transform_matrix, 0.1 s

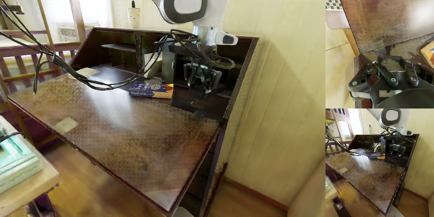R 516 -503 62, 2 0 -100, 28 96 0, 58. Camera 2 -688 289, 73 48 -48, 56 -83 2
matrix: -0.959 0.282 0.019 0.516 0.282 0.959 -0.003 -0.503 -0.019 0.002 -1.000 0.062; gripper: 0.058

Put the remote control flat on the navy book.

matrix: -0.841 0.542 0.001 0.506 0.542 0.841 0.000 -0.405 -0.001 0.000 -1.000 0.076; gripper: 0.017
